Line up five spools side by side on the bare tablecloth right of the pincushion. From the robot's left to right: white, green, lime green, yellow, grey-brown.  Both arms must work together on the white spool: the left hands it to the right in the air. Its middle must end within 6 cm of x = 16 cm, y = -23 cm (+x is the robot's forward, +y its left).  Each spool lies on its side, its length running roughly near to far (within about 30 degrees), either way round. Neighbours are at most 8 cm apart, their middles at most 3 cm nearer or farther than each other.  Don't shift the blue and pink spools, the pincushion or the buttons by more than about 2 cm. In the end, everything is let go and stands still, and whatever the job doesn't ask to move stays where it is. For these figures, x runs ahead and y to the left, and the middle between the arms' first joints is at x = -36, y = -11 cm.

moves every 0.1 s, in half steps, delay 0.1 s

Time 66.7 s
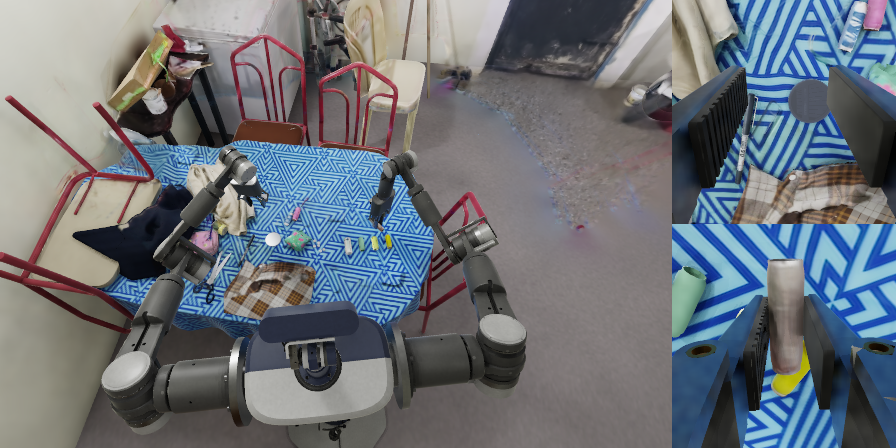C561 R533817419496600497583505556017e584757362 L418787428502599514599500488042e373734356

R598522457501562496500e541576443
R594518460501556496500e536562447
R574512469501542496500e527546458
R550508478501526496500e519528473
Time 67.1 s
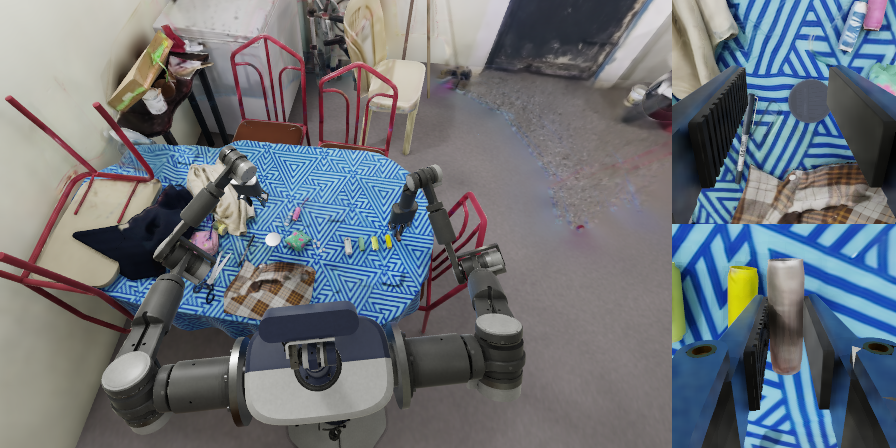C561 R552820411499600499599501516017e592771352 L418787428502599514599500488042e373734356

R516504491502508499500e508512487
R503502497
R502502499
hold
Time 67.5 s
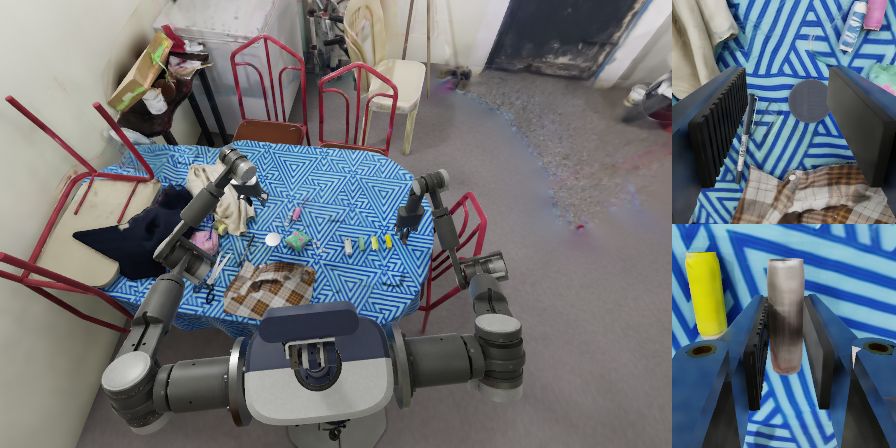C561 R556821409500600499600500509017e594774349 L418787428502599514599500488042e373734356

hold
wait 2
R500512500
R500524500
R499530498
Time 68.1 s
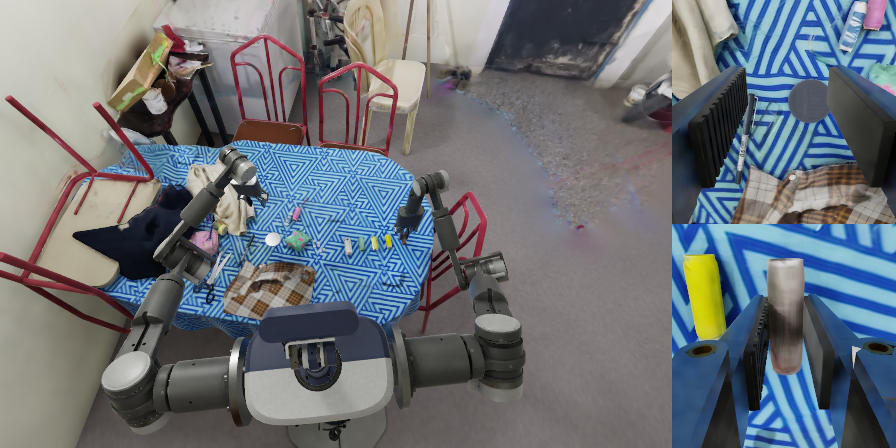C561 R556822409499600500600501509017e594774348 L418787428502599514599500488042e373734356

R499530498
R499524498
R501520497
R502518499
